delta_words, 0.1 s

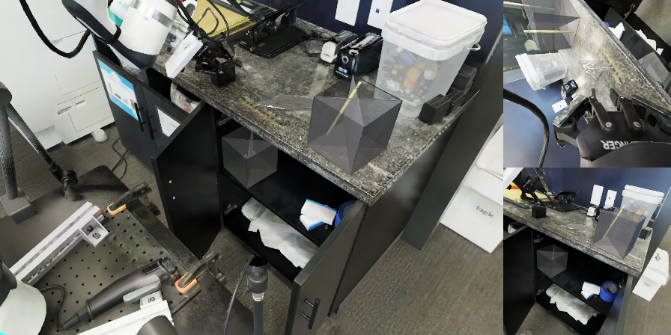R -51 554 939, 77 63 12, -64 76 11, 34. Camera 1055, 0 71 70, 100 0 0

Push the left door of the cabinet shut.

R left 16 down 8 near 6 tipaway 2 cw 6 tipleft 4 close 1
